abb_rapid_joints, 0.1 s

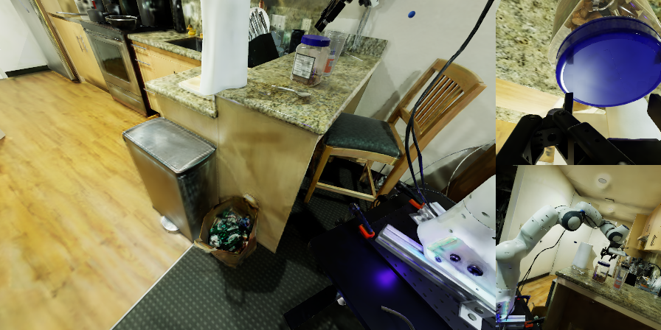R joints -37 27 33 -77 13 113 -69, 739 -42 202, 27 43 -86, -84 55 1, 74. Camera 22 617 310, 65 -36 -67, -43 -90 7
MoveAbsJ [-36.9,27.5,33.4,-77.4,13.4,113.3,-69.2], vmax, fine, tool0;
g_MoveTo 73.7;

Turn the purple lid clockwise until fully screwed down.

MoveAbsJ [-37.0,27.0,33.4,-79.8,13.6,115.4,-69.5], vmax, fine, tool0;
g_MoveTo 73.6;
